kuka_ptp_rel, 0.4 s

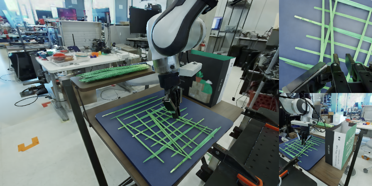R joints 4 45 2 -103 -5 127 -10, 533 47 52, -37 -7 -92, -32 95 5, 19. Camera 290 437 361, 68 -57 -46, -62 -78 4

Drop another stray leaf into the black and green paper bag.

PTP_REL {A1 0.14, A2 1.03, A3 -0.14, A4 0.46, A5 -0.08, A6 0.68, A7 0.22}
GRIP(19.1)
